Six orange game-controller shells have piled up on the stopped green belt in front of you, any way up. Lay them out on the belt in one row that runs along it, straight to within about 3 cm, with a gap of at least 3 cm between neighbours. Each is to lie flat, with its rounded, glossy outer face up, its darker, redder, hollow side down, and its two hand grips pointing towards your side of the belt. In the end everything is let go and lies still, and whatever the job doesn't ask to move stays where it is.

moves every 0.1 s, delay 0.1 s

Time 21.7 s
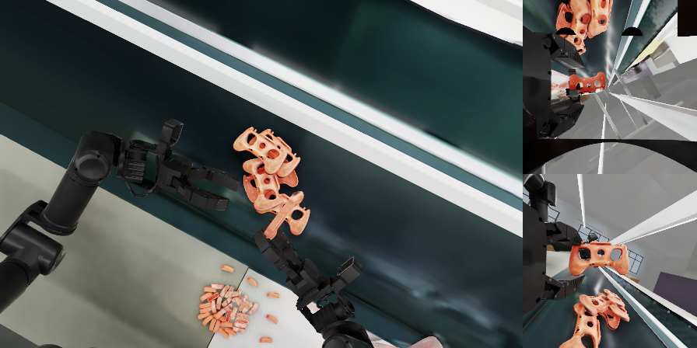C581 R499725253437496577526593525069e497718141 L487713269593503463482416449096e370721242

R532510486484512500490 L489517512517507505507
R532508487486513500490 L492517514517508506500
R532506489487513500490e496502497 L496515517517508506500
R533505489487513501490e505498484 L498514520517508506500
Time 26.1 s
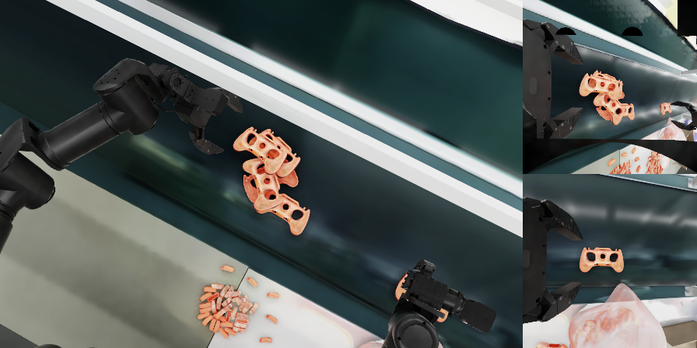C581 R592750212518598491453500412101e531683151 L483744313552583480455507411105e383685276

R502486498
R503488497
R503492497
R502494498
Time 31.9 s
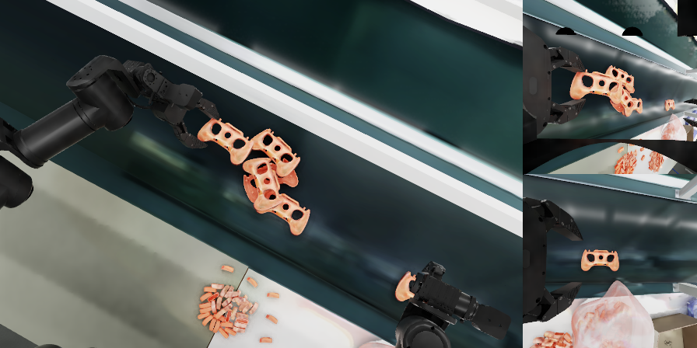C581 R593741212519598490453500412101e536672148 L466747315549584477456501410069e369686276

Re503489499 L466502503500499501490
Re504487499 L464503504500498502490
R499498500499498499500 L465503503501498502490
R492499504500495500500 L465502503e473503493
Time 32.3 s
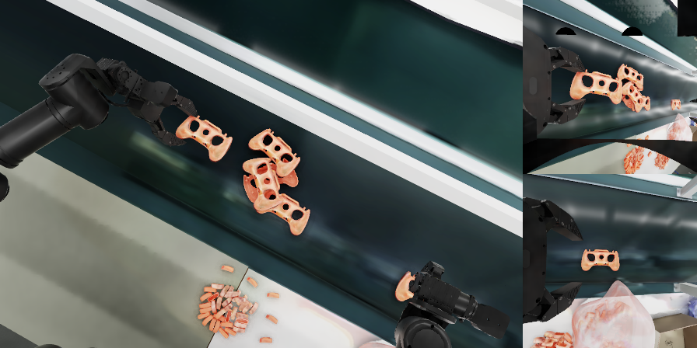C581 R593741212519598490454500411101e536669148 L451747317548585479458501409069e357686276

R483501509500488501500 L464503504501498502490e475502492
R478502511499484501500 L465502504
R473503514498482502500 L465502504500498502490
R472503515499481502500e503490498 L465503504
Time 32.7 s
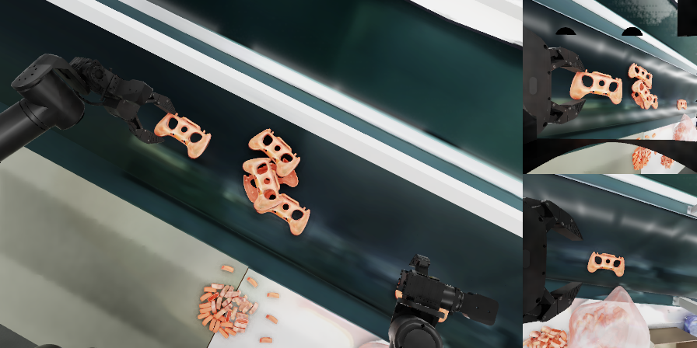C581 R586741216520598493470499405101e537669146 L437748319547586481460501408069e347685273

R472502516499481502500e503488498 L465503503501499502490
R473499514498481501500 L464503504
R472500515499481501500 L465502504501498502490
R471502516499480502500 L464503505501498502490
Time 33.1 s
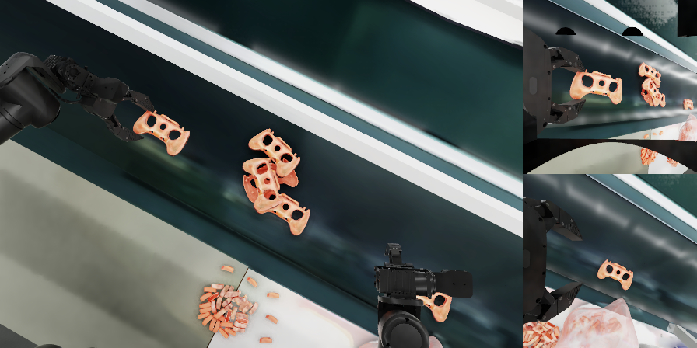C581 R576740223521598497497497400101e537667146 L423748321545588482462501407069e337682271

R470502516499480502500 L465502504501498502490
R470502516499481502500 L464503504
R470502516499481502500 L464503504500499502490
R470502516499480502500 L463504505500498502490
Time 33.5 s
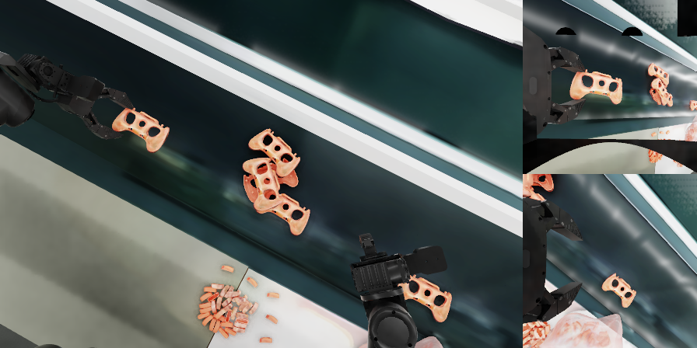C581 R565740230520598501526496403101e537666148 L408749323544589484464501407069e329677268

R469501516499481502500e500489511 L463503505501498502490
R469501516499481502500e500488513 L462503506501498502490
R470501515498480502500 L463503505501498502490
R470501514498481502500 L463504505501497502490
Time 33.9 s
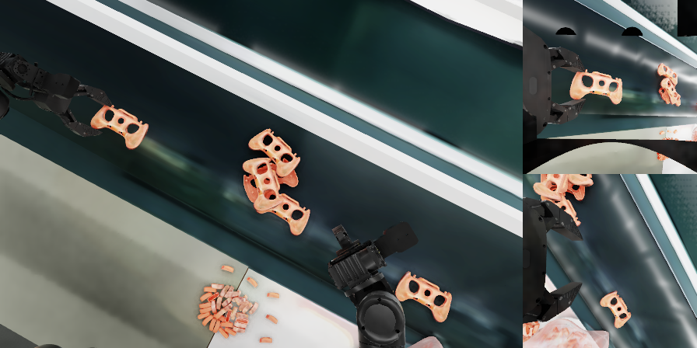C581 R554740237518598505552495415101e537664153 L394749325542590486466501406069e324672266

R471501514498482502500 L464504505500498502490e490494493
R471501515498481502500 L464504505500498503490e492495494
R471502515498481502500 L471511504
R471501514498481502500 L477517503
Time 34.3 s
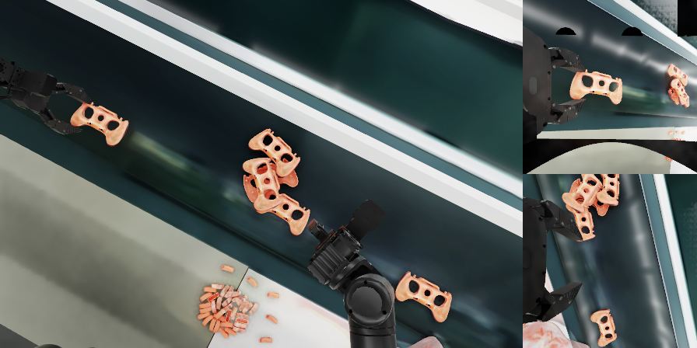C581 R543740243516598508574494433101e535663160 L380750328540591488469501405069e320670264

R471501513498481503500 L488524500
R472501514498482502500 L495527499
R472501514498482502500 L499520499500499500533
R470500514498481502500 L498512499500499501533
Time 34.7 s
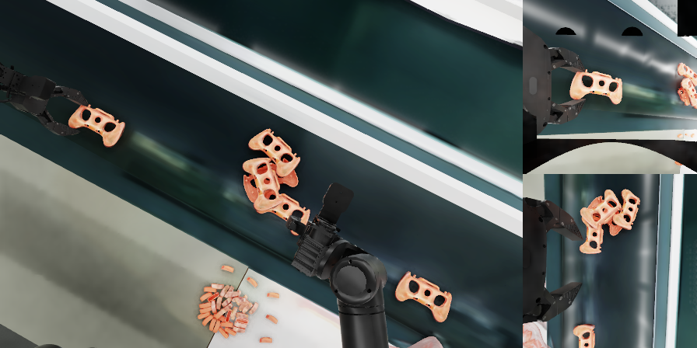C581 R532740250512599511590494456101e532662168 L376759328540591489469502405070e321673264

R472500513498481502500 L498505500500500501530
R472500513498481502500 L499503499500500500514
R472499514498482502500 L499496500
R471498515498482502500 L497491500
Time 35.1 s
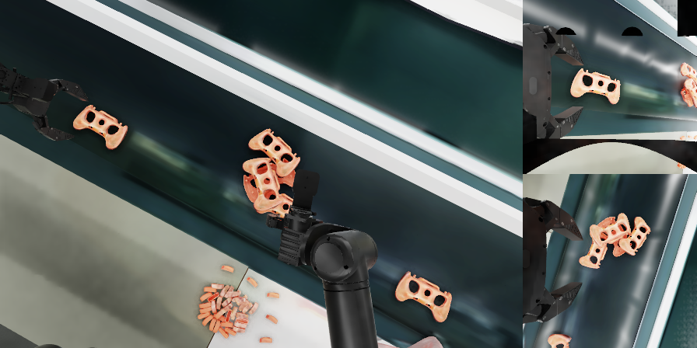C581 R521740257507599512598495483101e528661178 L376760328540591489470502405102e321673264

R471498514498481501500 L496480500
R473498513498483501500 L495474500
R482498507498489502500e492482513 L497481501
R487498505499492502500e495479509 L499485500
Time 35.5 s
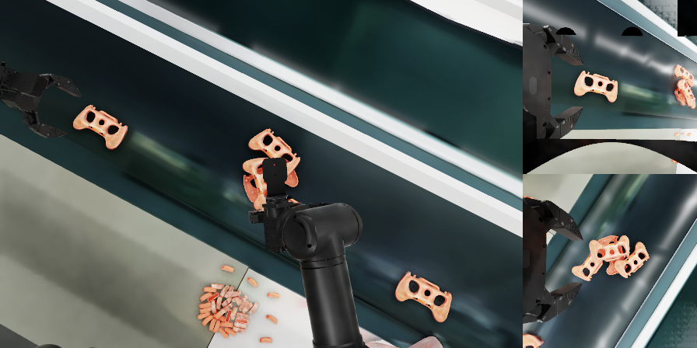C581 R511740263503599512600496508101e522659187 L375752329540591489470502405102e319668263

R494498503499492499500 L500484499
R489499502498492500500 L499483501
R489500500498494500500 L500487500
R492500500498496500500e497481505 L500490500
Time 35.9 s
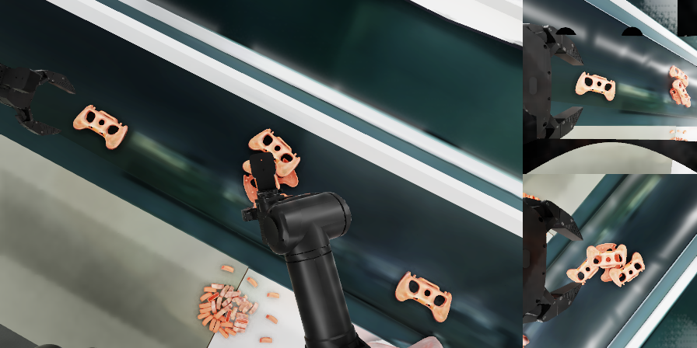C581 R507739266502599512598496519101e520655190 L374746328540591489470502405102e318665263

R495500498498497501500e498478503 L500492500
R500499498499497499500 L500493500
R500500497499497499500 L500494500
R497501497498497501500 L500493501
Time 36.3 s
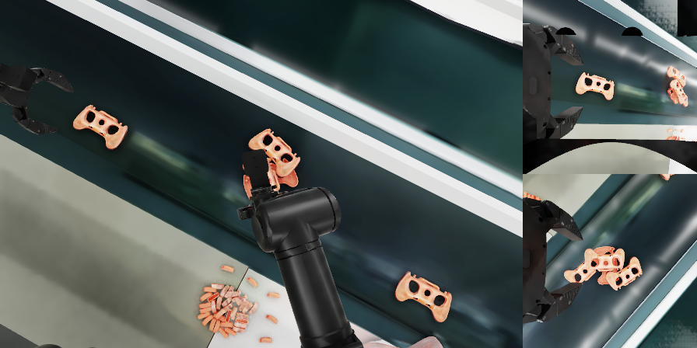C581 R505739267501599512597496524101e518650192 L374743328540591489470502405102e317663262

R497500497498497501500e496484503 L500493500
R498500497e497482503 L500493500
R502500496 L500497500
R503501495
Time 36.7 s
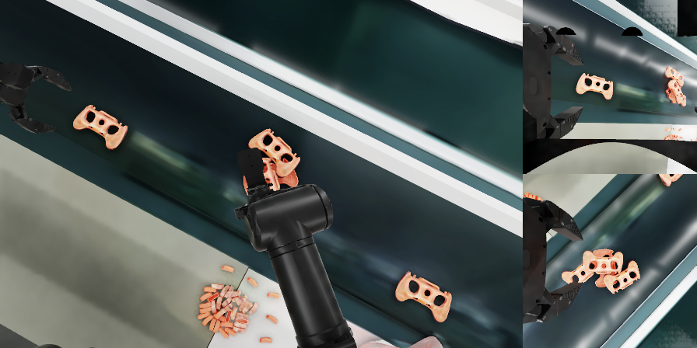C581 R503739268500599512596497527101e517647193 L374741328540591489470502405102e316662262

R502501495
R502501495
R502501495
R502501495
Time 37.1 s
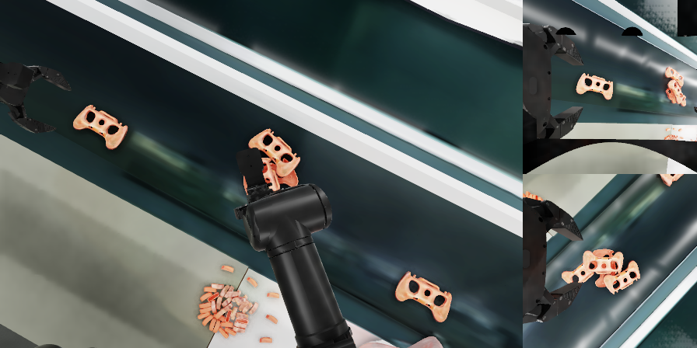C581 R503739268500599511596497527101e517647193 L374741328540591489470502405102e316662262

R502500497
R502500498
hold
hold
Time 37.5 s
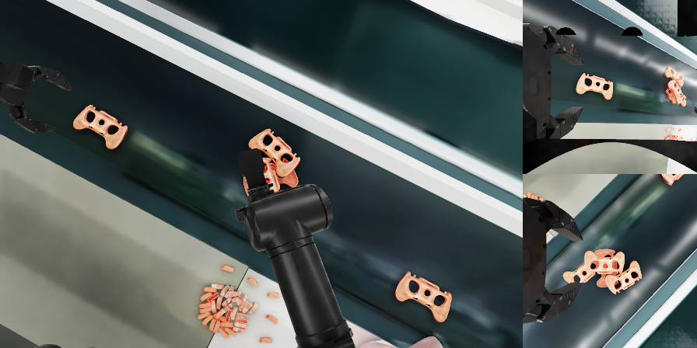C581 R503739267500599510596497527101e517646193 L374741328540591489470502405102e316662262

hold
hold
R500505500
R499510500
R499522500
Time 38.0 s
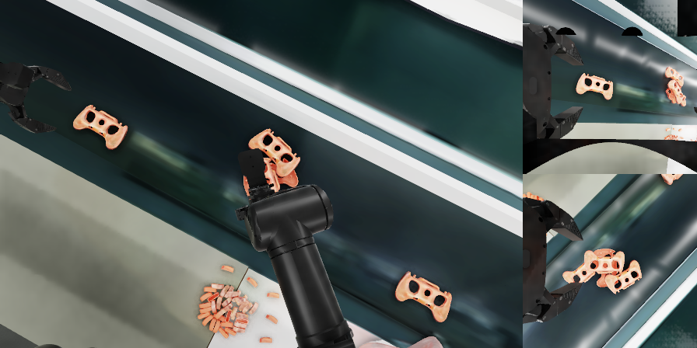C581 R503740267500599511596497527101e517647193 L374741328540591489470502405102e316662262

R498530501
R496534500
R496534500499500501500
R497528499
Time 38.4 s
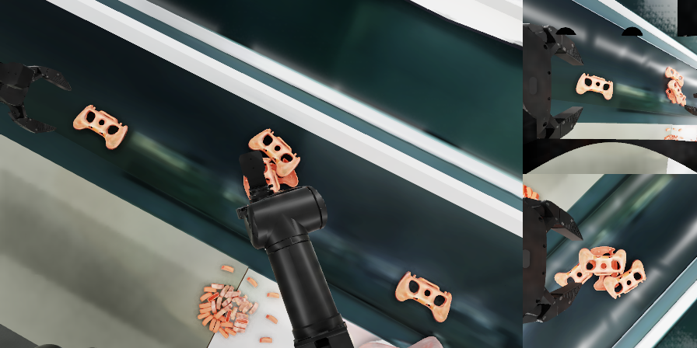C581 R503750268500599511596497527101e516652194 L374741328540591489470502405102e316662262

R497522499
R497513500500499501460
R497508499500499501460
R499504499500500500460
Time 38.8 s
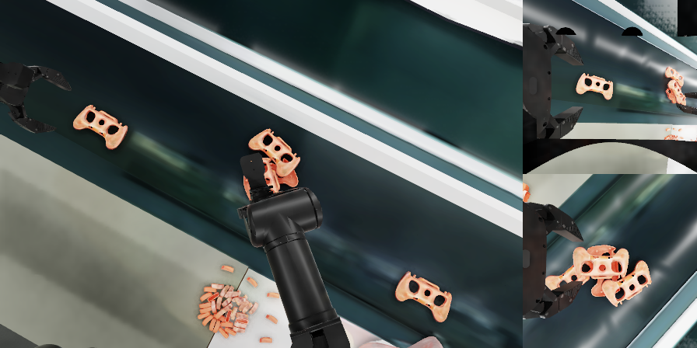C581 R503757269499599511596498527088e515656195 L374741328540591489470502405102e316662262

R499503499500500500460
R499502499500500500468
R499502498499500500468
R499498498499500500468
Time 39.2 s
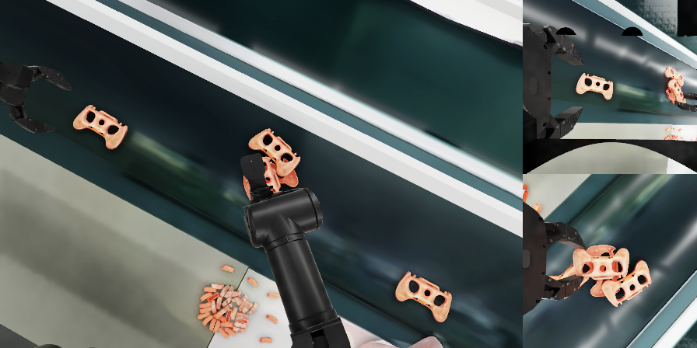C581 R503758269499599511596498526069e515656195 L374741328540591489470502405102e316662262

R499494498
R499482500
R500472501
R501473503
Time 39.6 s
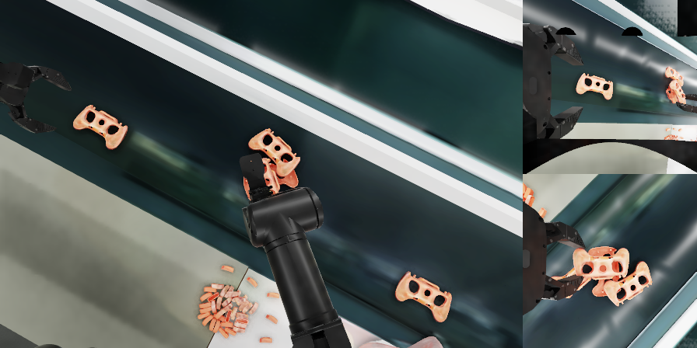C581 R502754268499600510596499526069e515654194 L374741328540591489470502405102e316662262

R501479502
R500489501
R500495501
hold
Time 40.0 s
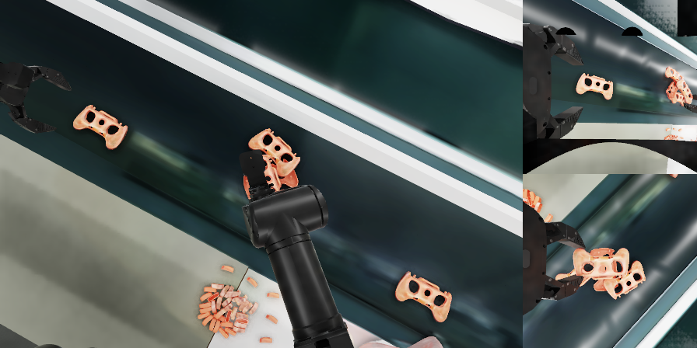C581 R503747268499599510596499526069e516650194 L374741328540591489470502405102e316662262

hold
R502499497500498500490
R505499493501497500490
R513500484501495500490
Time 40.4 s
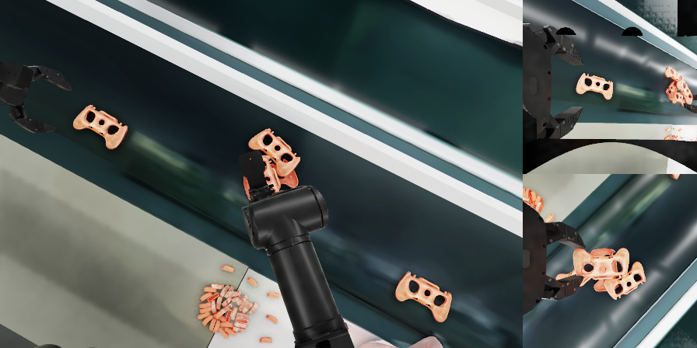C581 R503747267498599510596499528069e518650192 L374741328540591489470502405102e316662262

R517501478500493501490
R520501474500492500490
R520501473501492500490
R521501472501492501490
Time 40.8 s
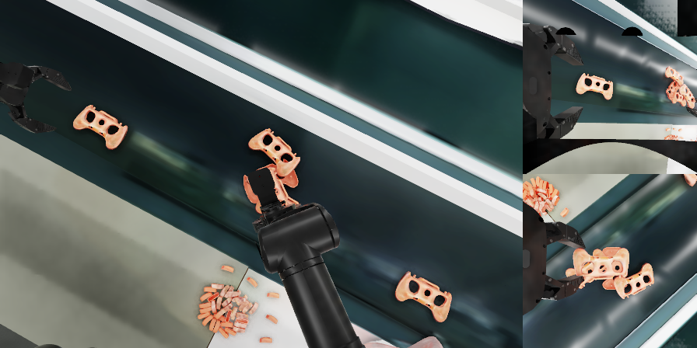C581 R510748258497599511593499538069e525649184 L374741328540591489470502405102e316662262

R522501473501492501490
R524501475501492500490
R525502477501492500490
R527502479500492500490
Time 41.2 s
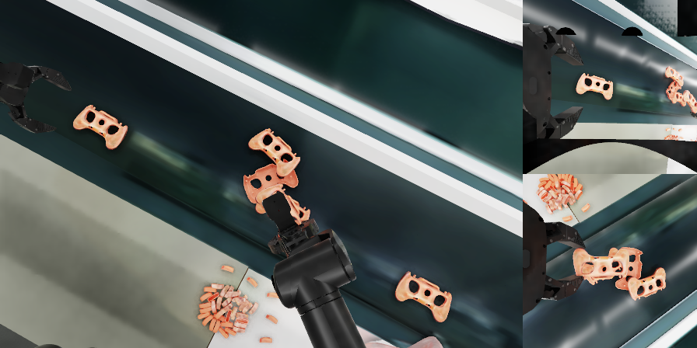C581 R519748248494599512588499548069e532647171 L374741328540591489470502405102e316662262

R529502480500492500490
R530501482501492501490
R530502481501492501490
R530502480500492500490
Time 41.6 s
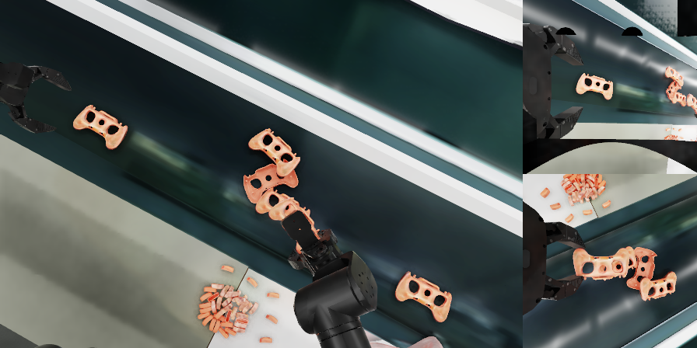C581 R530749241491599512581500559069e536645160 L374741328540591489470502405102e316662262

R529502480500492500490e506505473
R529502481501492500490e506507473
R528504481501493501490
R529504480500493501490
